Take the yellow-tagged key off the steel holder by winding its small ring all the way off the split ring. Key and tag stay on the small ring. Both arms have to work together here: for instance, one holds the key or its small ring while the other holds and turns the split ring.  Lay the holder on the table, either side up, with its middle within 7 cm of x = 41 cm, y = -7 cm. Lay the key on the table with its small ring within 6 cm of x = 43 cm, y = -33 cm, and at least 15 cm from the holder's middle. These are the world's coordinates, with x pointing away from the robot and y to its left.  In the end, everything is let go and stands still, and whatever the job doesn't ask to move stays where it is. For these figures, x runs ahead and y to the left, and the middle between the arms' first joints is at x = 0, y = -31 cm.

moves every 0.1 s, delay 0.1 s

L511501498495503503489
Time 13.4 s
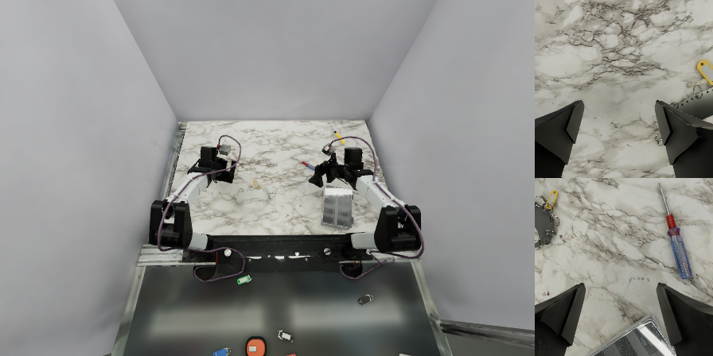C560 R557711375435555552571519568084 L451720382520576561596498471085

L522502496489506506489
L531502496485508508482
L536499497484510509489
L533499495484508510482
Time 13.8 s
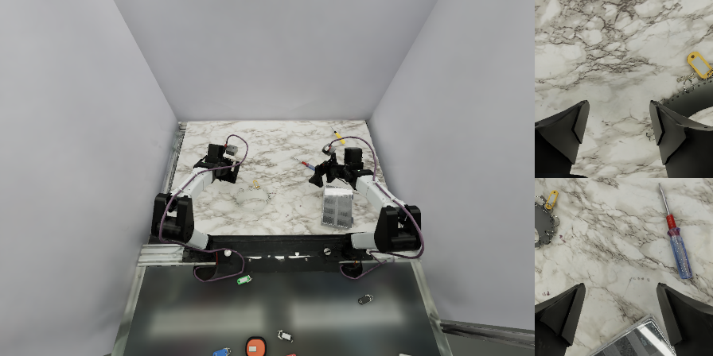C560 R557711375435555552571519568084 L458722380521583551593498464068

L530501491482508511489
L530501490482507511482
L530502489481508511489
L530501487481508512482
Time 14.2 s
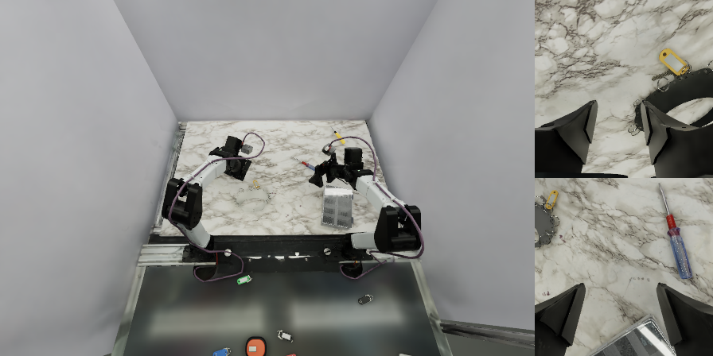C560 R557711375435555552571519568084 L469723380518592535589499455048

L530501487481508512489
L529501485481508512483
L527501485481508512489
L516500486485505510492
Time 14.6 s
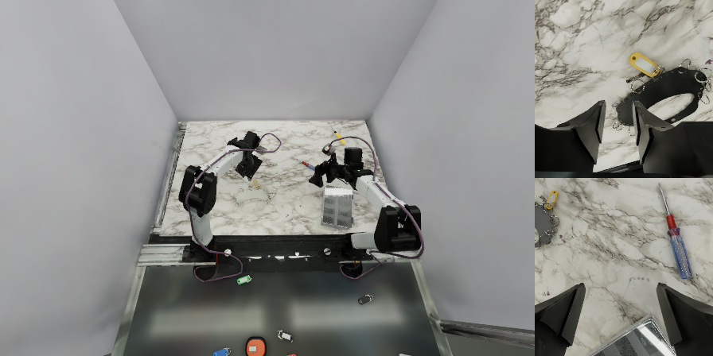C560 R557711375435555552571519568084 L481724378512598517584499446028

L513499486486505509489
L510498485488504509490
L513496489489504508492
L513498489490504507500
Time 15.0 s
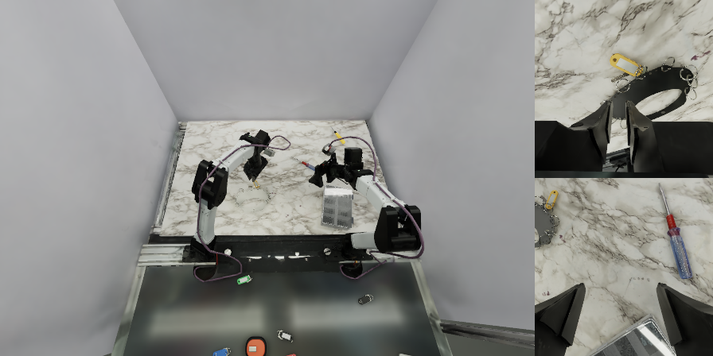C560 R557711375435555552571519568084 L486725376506600505581498442014

L507501489492503506500
L501503491495502505500
L498504493497501503500
L499505495
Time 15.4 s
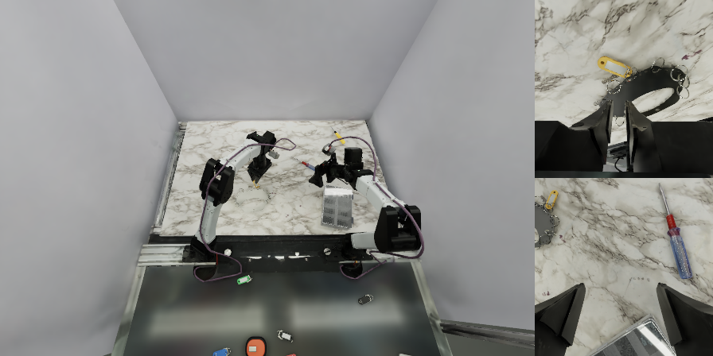C560 R557711375435555552571519568084 L489726375503600498580497440014

L499508496
L500508496
L501506498
L501504498
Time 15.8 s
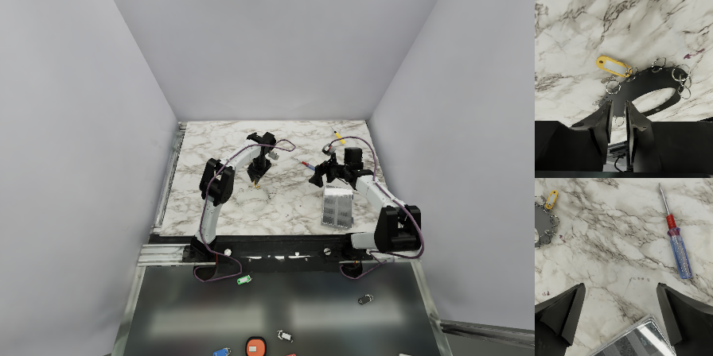C560 R557711375435555552571519568084 L488728374502600497580497440014

L501504498
L501504497
L501503498
L501502498
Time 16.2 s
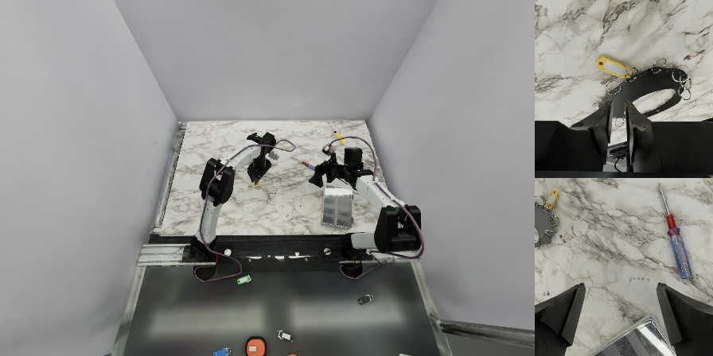C560 R557711375435555552571519568084 L489728374502600497579497439014

L500502499
hold
hold
hold
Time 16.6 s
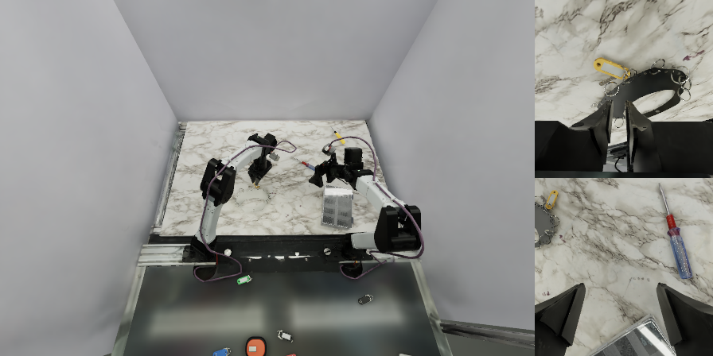C560 R557711375435555552571519568084 L489729374501600497579497439014

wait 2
L500503499500499500500
L501506498500498500500
L502510497500497500500
L503511497500497500500
L504510498
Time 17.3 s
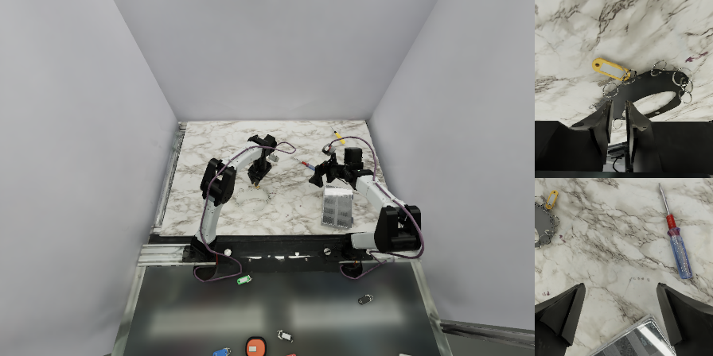C560 R557711375435555552571519568084 L488731373500600496580497440014

L505510499501497499500
L504508500
L503509500
L503509501
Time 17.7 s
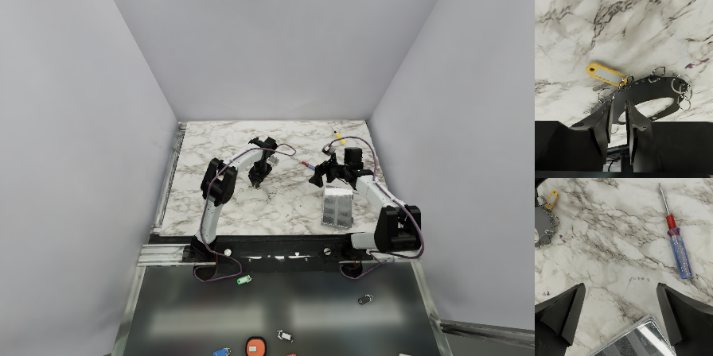C560 R557711375435555552571519568084 L489733372500600496582498442014

L503509501
L503506502
L503503502
L502502501
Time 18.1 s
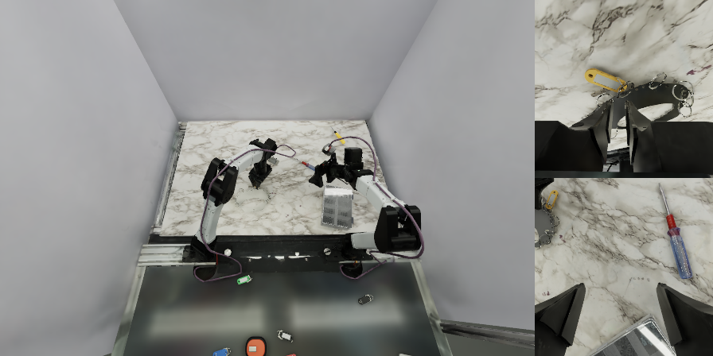C560 R557711375435555552571519568084 L489735372500600496582498443014

hold
hold
hold
hold
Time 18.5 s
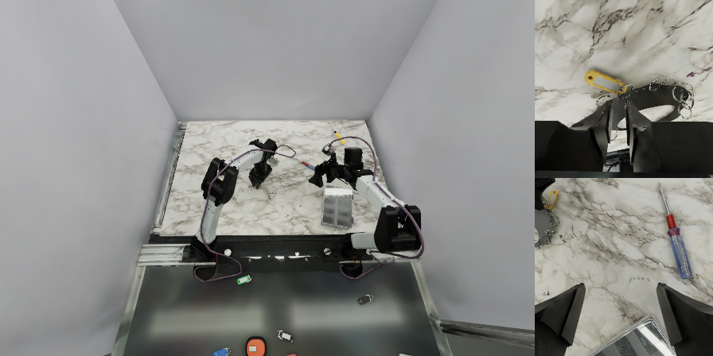C560 R557711375435555552571519568084 L489736372501600497582498443014

hold
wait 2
L501501499500500500495
L501502499500500500495
L501504499
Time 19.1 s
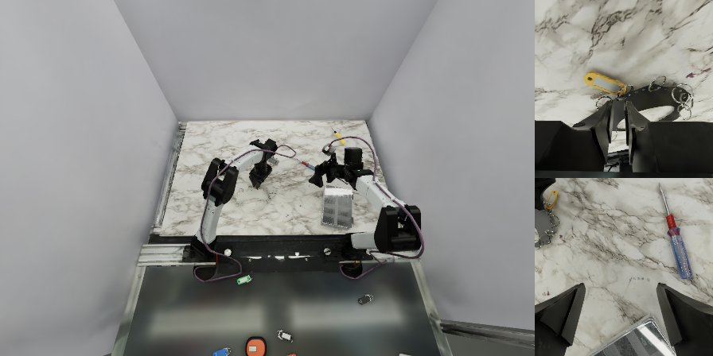C560 R557711375435555552571519568084 L490736372501600497582498443012

L501504500
L500505501
L500505501
L500505501
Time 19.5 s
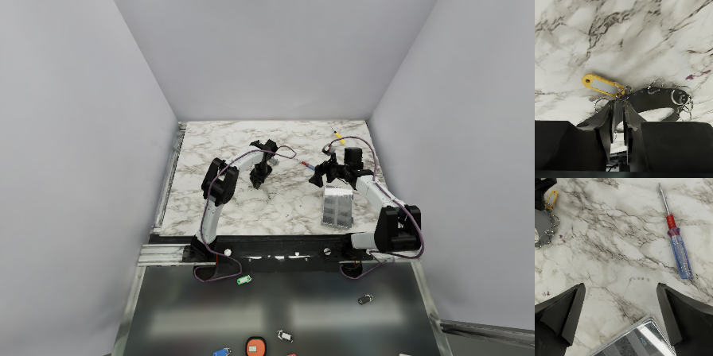C560 R557711375435555552571519568084 L490737372501600497582498443008

L500505500
L500504500
L500503500
L500502500
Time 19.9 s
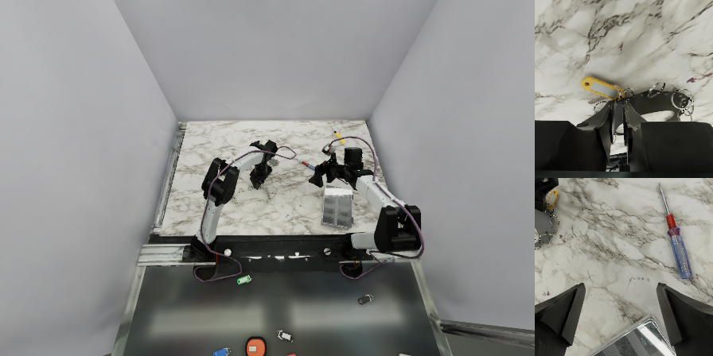C560 R557711375435555552571519568084 L490738372501600497582498443008

hold
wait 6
L500501500500500500492
L500501500500500500492
L500501500500500500494
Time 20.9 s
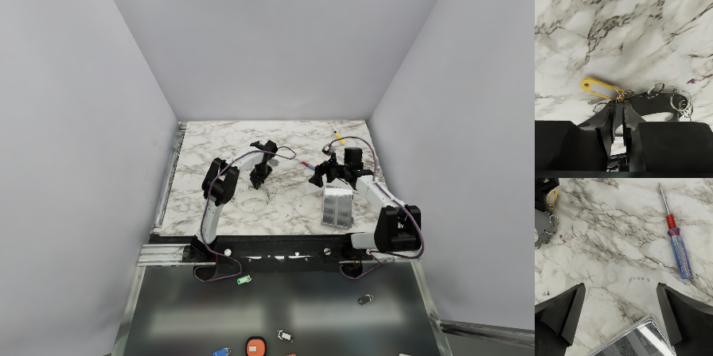C560 R557711375435555552571519568084 L490738372501600497582498443006

hold
hold
hold
hold
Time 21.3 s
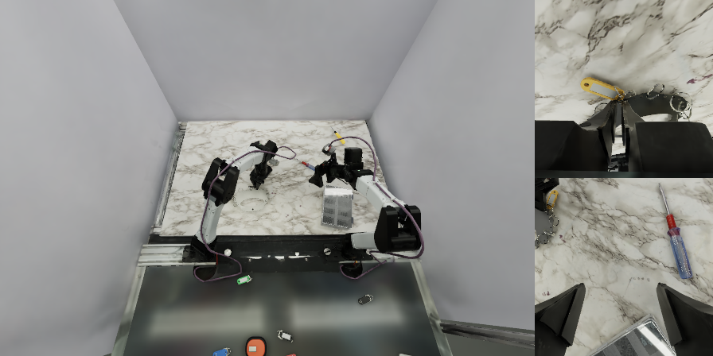C560 R557711375435555552571519568084 L490738372501600497582498443005

hold
hold
hold
hold
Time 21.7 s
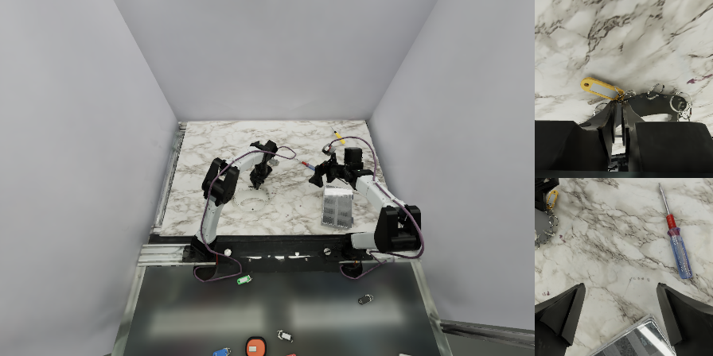C560 R557711375435555552571519568084 L490738372501600497582498443005

hold
hold
L499501500500501500514
L499501500500501500506
hold
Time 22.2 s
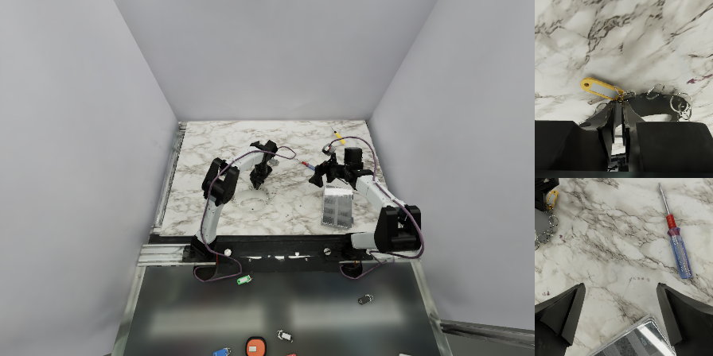C560 R557711375435555552571519568084 L490738372501600497582498443009

hold
hold
hold
hold
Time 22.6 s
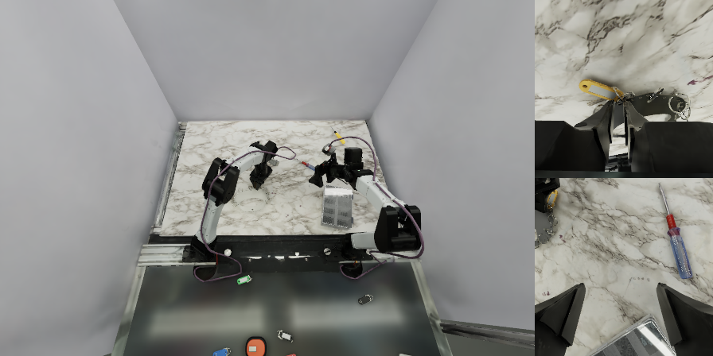C560 R557711375435555552571519568084 L490739372501600497582498443010

L500498501
L500496501
L500495501
L501493502
L501493502
L501493502
L501493502
L501493502
L501493502
L501493502
L501494502
L501496502
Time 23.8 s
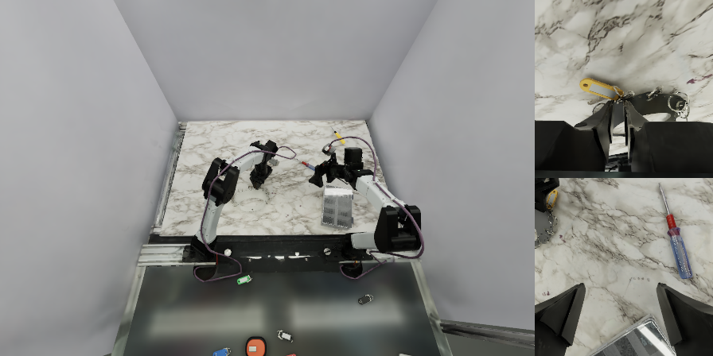C560 R557711375435555552571519568084 L490738372501600497582498443010

L500498500
hold
hold
hold
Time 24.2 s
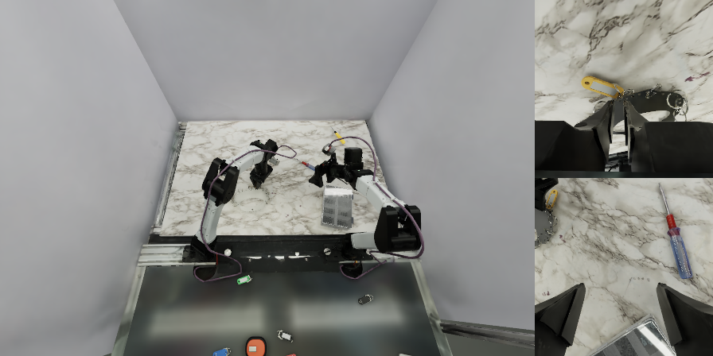C560 R557711375435555552571519568084 L490737372501600497582498443010

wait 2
L498500499
L497500499
L497501498
L497502498
L497503498
L497504498
L497505498
L497506499
L498506499
L498507500
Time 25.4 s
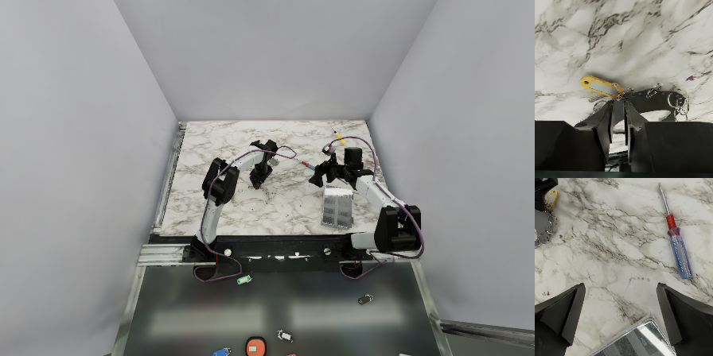C560 R557711375435555552571519568084 L490737372501600497582498443010

L498507500
L498506500
L498505500
L498505499
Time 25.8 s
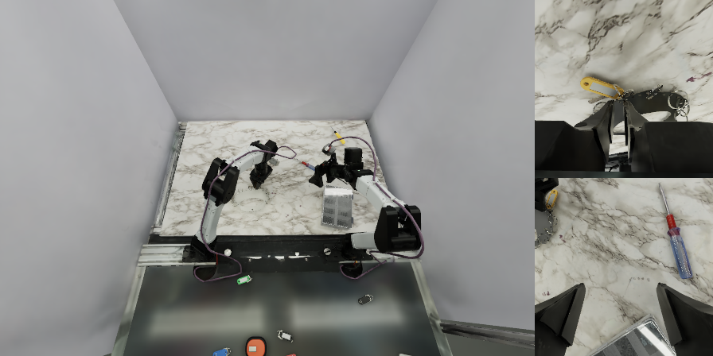C560 R557711375435555552571519568084 L490738372501600497582498443010

L498504500
L499502501
hold
hold
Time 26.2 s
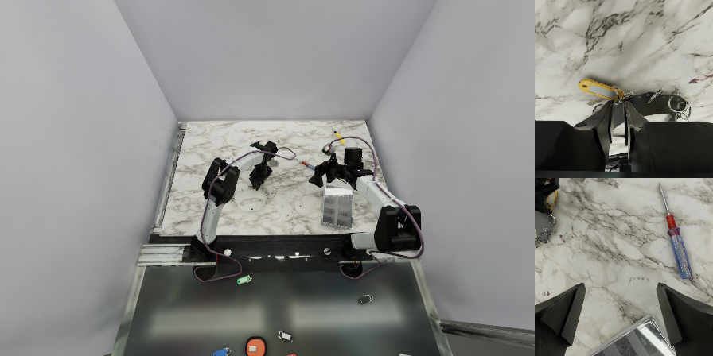C560 R557711375435555552571519568084 L490739371500600496582498443010

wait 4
L500499500
L500497500
L501496501
L501494502
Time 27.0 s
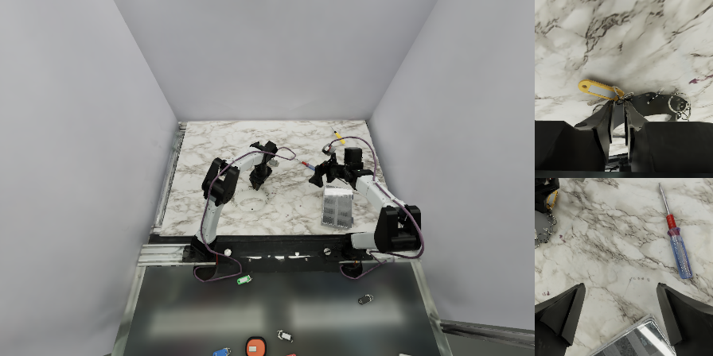C560 R557711375435555552571519568084 L490739371501600497582497443010

L502494504
L503494505
L503495505
L503496505
L503496505
L503496505
L503496505
L503496504
L503496504
L502497503
L500498500
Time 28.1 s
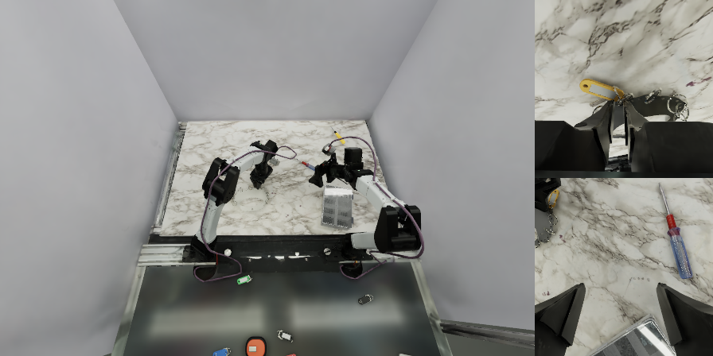C560 R557711375435555552571519568084 L491738373502600498582498442010

L498499497
L497500496
L498500497
L499500498
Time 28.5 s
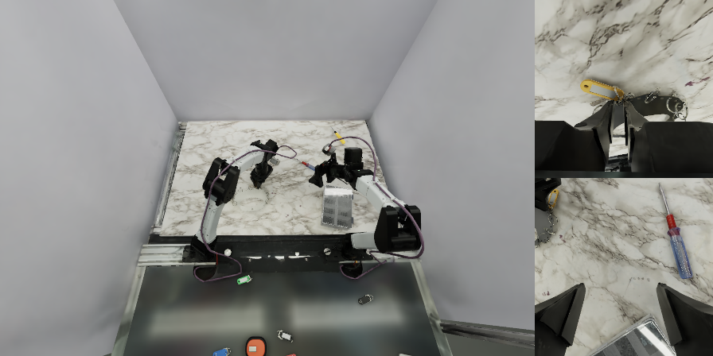C560 R557711375435555552571519568084 L491738373501600497582498442010

hold
hold
hold
L499500500500500500490
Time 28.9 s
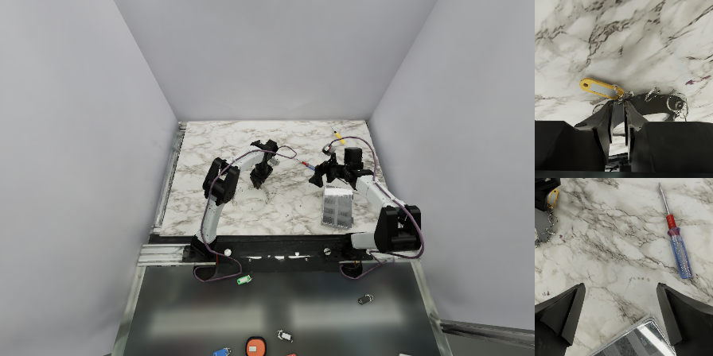C560 R557711375435555552571519568084 L491738373501600497582497442010

L500500500500500500490
hold
hold
hold
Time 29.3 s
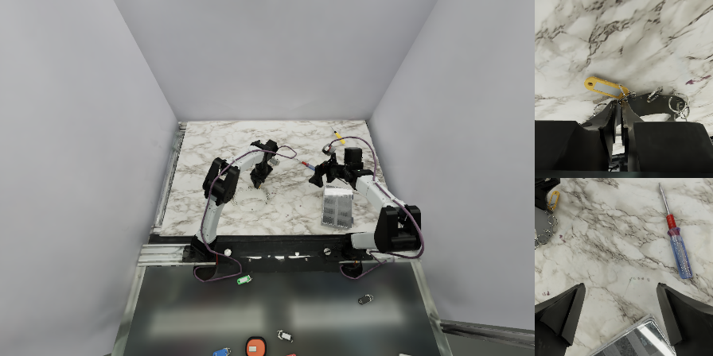C560 R557711375435555552571519568084 L490738373501600497582498442003

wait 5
L500498500
L500496500
L500494500
L500492500
L500491500
L500489500
L500486499
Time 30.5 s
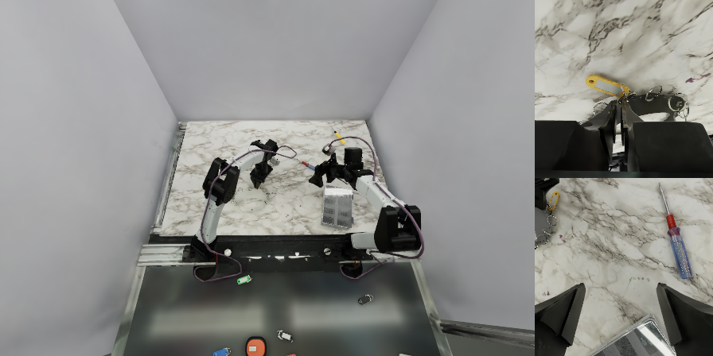C560 R557711375435555552571519568084 L490737372501600496582497443003

L500483499
L501480499
L501477498
L501475498
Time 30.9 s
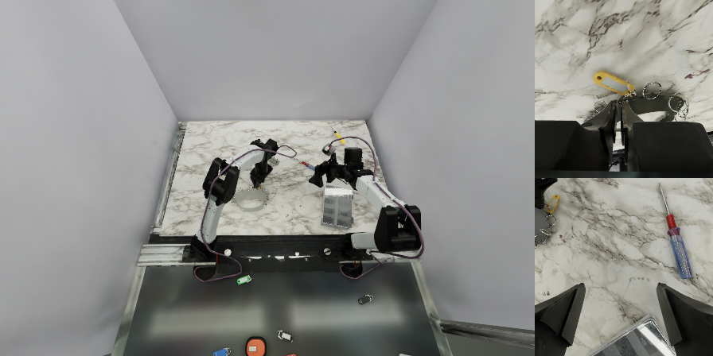C560 R557711375435555552571519568084 L490736372500600495582497443003

L500473498
L500471498
L501468498503499498498
L502471499503499498498
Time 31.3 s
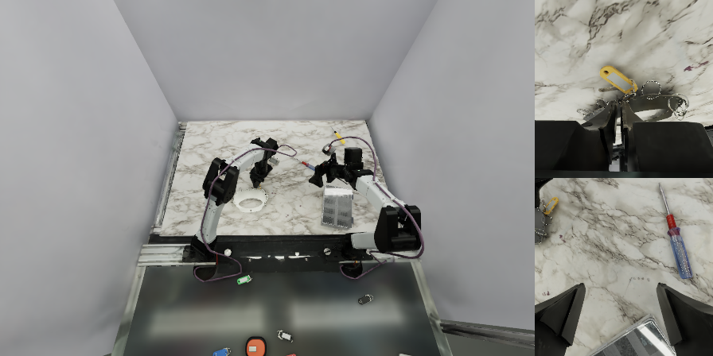C560 R557711375435555552571519568084 L490734371499600494582497443003

L502475499503499498498
L502480500503499498498
L502482499503499498498
L502482500504499498498
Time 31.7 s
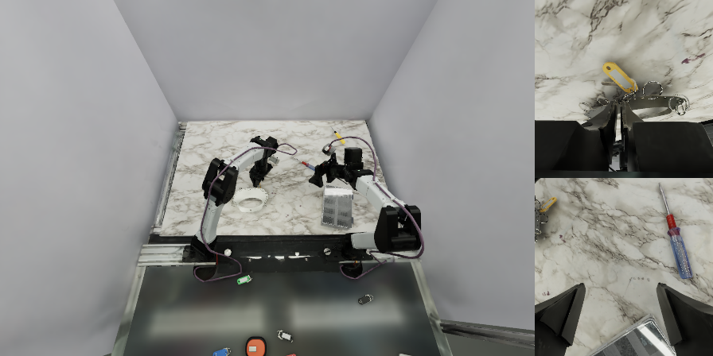C560 R557711375435555552571519568084 L489731371499600494582497443003

L503482501504499497498
L503484501504500497498
L503489501503500498498
L502496500
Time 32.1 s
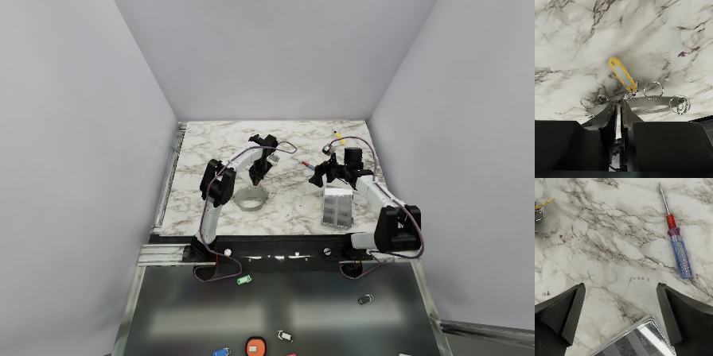C560 R557711375435555552571519568084 L489727371500600496582498443003

L502502500
L501504499
L501503499
L501503500
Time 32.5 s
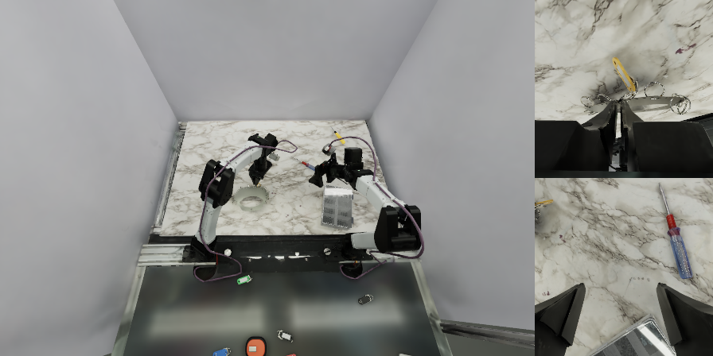C560 R557711375435555552571519568084 L490726371501600497582498443003

L500503500
L500503500
L500503500
L500503500
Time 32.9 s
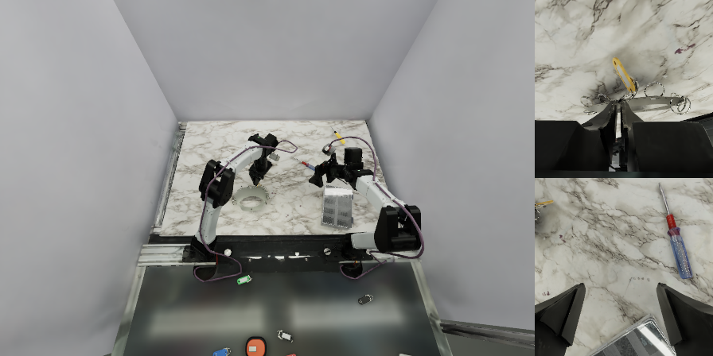C560 R557711375435555552571519568084 L490726371501600497582498443003

L500503500
L500503500
L500503500
L500503500
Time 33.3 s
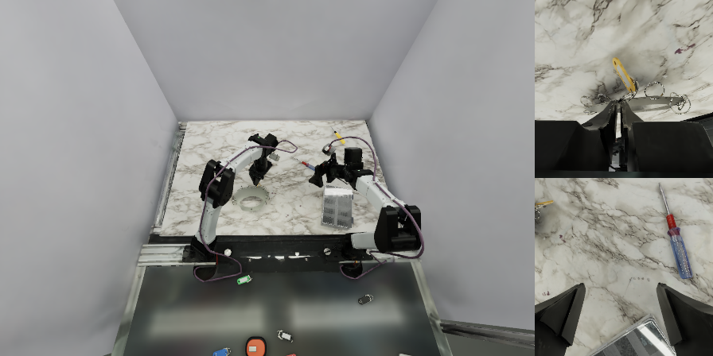C560 R557711375435555552571519568084 L490726371501600497582498443003

L500503500
L500503500
L500503500
L500502500
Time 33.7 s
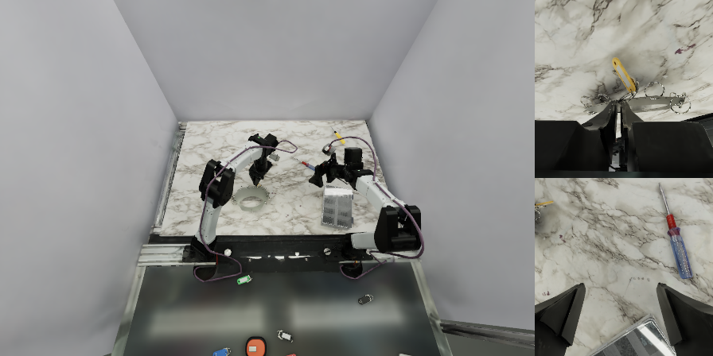C560 R557711375435555552571519568084 L490726371501600497582498443003

hold
hold
hold
hold
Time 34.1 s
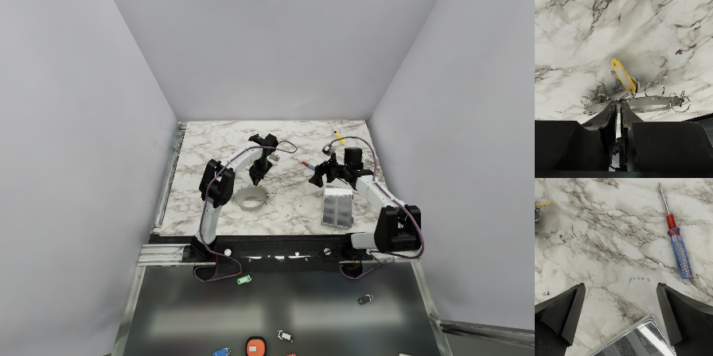C560 R557711375435555552571519568084 L490727371501600497582498443003

hold
hold
hold
hold
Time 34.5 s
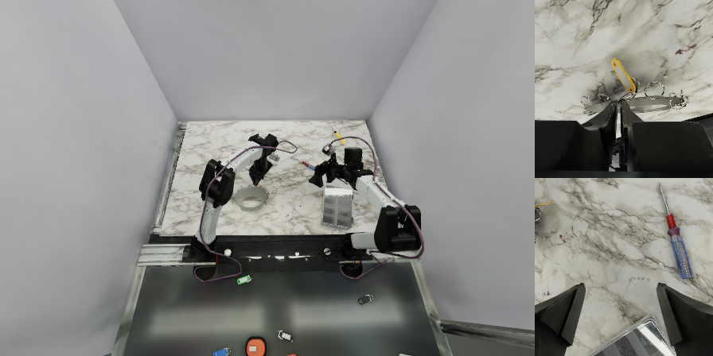C560 R557711375435555552571519568084 L490727371501600497582498443003

hold
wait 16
L499495499503500498498
L498491497507501495498
L497486496510501492498
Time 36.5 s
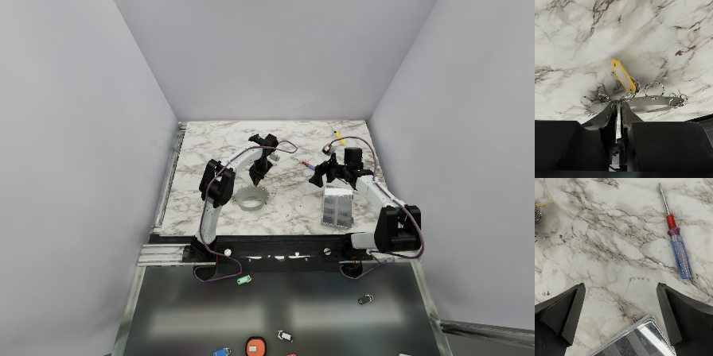C560 R557711375435555552571519568084 L490727371501600497582498443003

L498476496514501490498
L502469501517501488498
L503470503517502487498
L503475503516502488498
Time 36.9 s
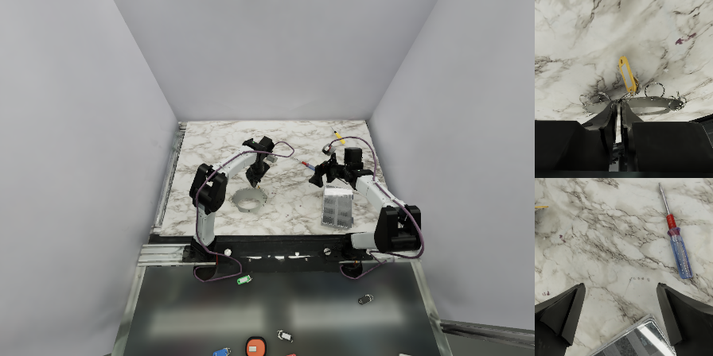C560 R557711375435555552571519568084 L488724368507600506582498442003

L503479502515503488498
L503479502516503488498
L503477502516503488498
L501477505517504487498
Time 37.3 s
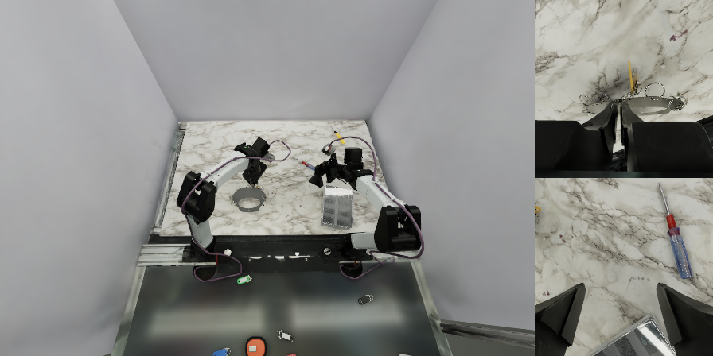C560 R557711375435555552571519568084 L487720366515597518581498442003

L501478508517504487498
L500480509516504487498
L499480511516504487498
L498480512516504487498
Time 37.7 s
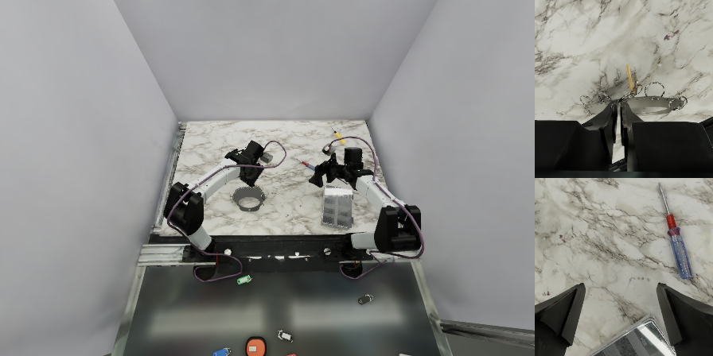C560 R557711375435555552571519568084 L486716365523593529580498440003

L496479513517504486498
L497478513517504486498
L497478513518504486498
L498477514518504486498
